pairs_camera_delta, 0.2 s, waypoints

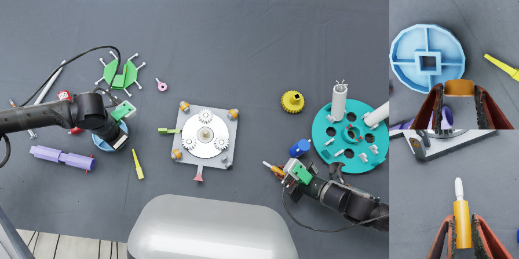R 240 120 977, -60 -28 75, 61 -77 21, 14. L -222 22 972, 1 25 97, 74 65 -18, 27. Camera 1027, 0 -26 -96

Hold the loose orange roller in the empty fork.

R: position x=-26 y=+10 z=-1 rotation rx=+0.2 ry=+1.1 rz=+5.9 grip=-14 | L: position x=+12 y=+2 z=-6 rotation rx=-0.1 ry=+3.1 rz=+3.5 grip=-13
